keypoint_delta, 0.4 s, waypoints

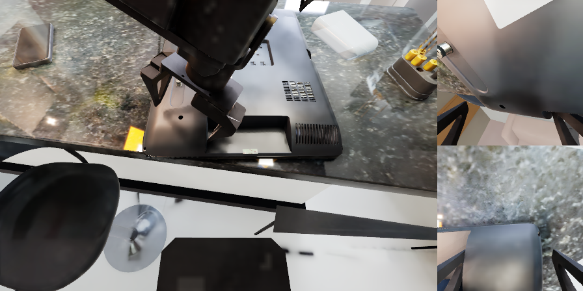R 168 268 578, 11 94 31, 99 -10 -3, 100. L -54 258 201, -43 90 -8, 83 35 -44, 100. Base. Camera 308, 0 87 50, 100 0 0

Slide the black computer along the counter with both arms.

R504505498508500503499500495 L482503498491496498499496492 B500500500
